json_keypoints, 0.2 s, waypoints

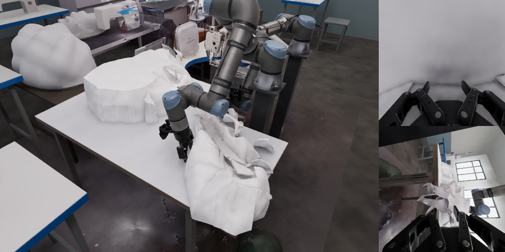R 161 453 -11, -45 89 -11, 2 13 99, 47. L 127 890 -17, -24 -8 -97, 32 -95 0, 88. Camera -351 1600 810, 44 -66 -61, -83 -56 1
{"right": {"points": [215.5, 346.7, 2.2, 160.5, 448.4, -44.0, 162.0, 457.4, 22.0]}, "left": {"points": [155.9, 899.2, 99.0, 143.8, 838.8, -17.1, 109.6, 940.8, -16.8]}}

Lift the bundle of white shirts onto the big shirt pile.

{"right": {"points": [219.5, 346.1, 5.0, 164.8, 450.7, -20.6, 165.4, 454.1, 7.0]}, "left": {"points": [147.8, 897.2, 100.1, 135.4, 837.0, -16.2, 101.4, 939.0, -15.6]}}
